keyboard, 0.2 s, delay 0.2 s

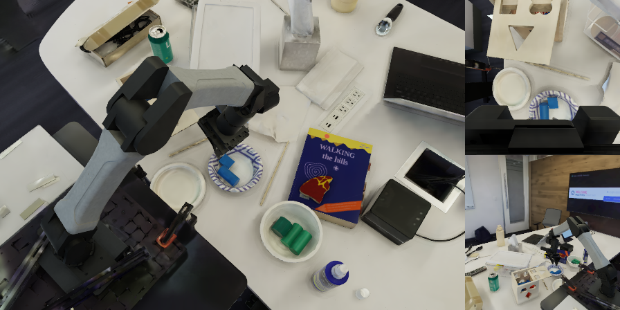R -17 820 422, -38 92 11, 70 20 68, 40. Camera 932, 0 89 45, 100 0 0

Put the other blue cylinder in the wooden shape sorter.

> a1 f20 s2 k1 e1 j1
